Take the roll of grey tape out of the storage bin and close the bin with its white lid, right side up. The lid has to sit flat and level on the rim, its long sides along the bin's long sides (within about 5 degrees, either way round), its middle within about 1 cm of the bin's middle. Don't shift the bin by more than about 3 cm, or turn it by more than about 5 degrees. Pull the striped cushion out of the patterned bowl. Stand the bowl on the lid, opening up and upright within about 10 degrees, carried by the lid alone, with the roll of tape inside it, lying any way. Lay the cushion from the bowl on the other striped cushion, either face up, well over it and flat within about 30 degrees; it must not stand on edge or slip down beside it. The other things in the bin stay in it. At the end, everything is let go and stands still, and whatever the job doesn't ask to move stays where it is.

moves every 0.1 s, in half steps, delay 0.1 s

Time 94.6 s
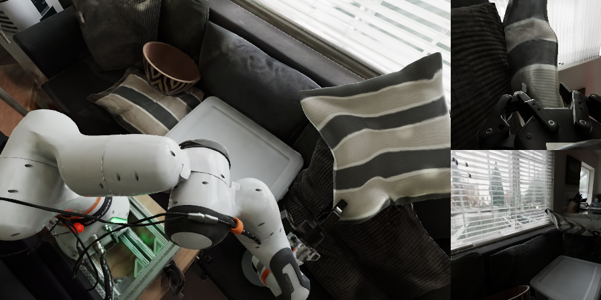C563 R591685302566458563480410461062e488612286

R499490492
R498490498
R498492500
R500494502
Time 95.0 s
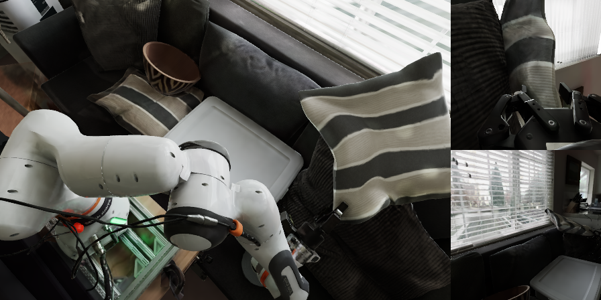C563 R591684300566457562479411460062e488612286

R500496502
R486498503500500500505
R470500501500500500505
R441504505498500500519
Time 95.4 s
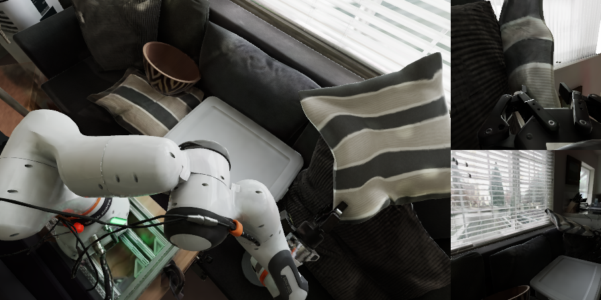C563 R590684300566456561479411459064e488612286

R419506511496500502515
R408508516494500501514
R403504526488496503511
R407498536484492505505
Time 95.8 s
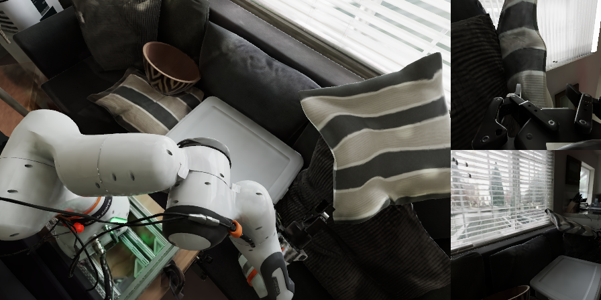C563 R580685300567454559479412457082e488609286

R407486550475488510505
R411476559469484513500
R419470559469484513500
R418464561467482513500e482382547
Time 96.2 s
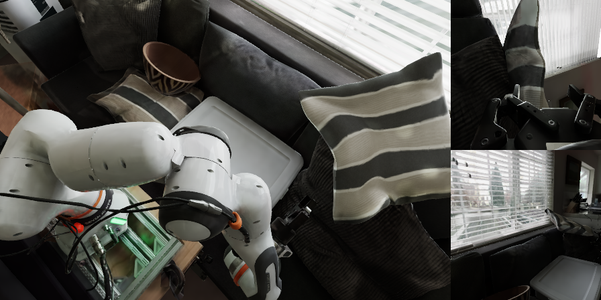C563 R568684305566461564484409461087e487601289

R418466563465482515500e474378548
R423472558464482517500
R423472556462482517500
R421472557462482517500
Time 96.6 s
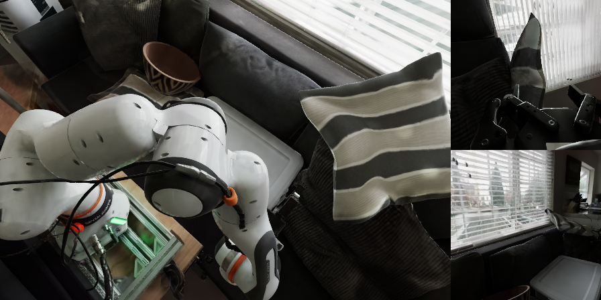C563 R557679314562473573494405470088e485586295

R423474554462482517500
R421472555463482515500
R419472555463482515500
R425472550465482513500
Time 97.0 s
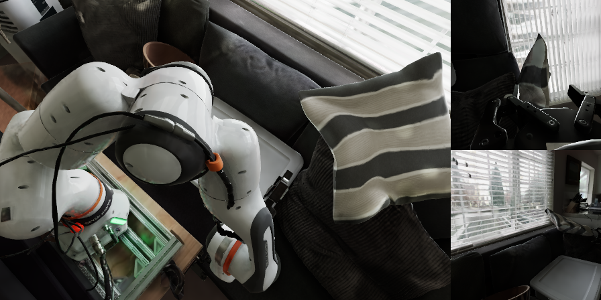C563 R547675322558489581505402483088e479572302

R425476554463482513500
R425478556463482513500
R431480552465482513500
R431484556467482513500
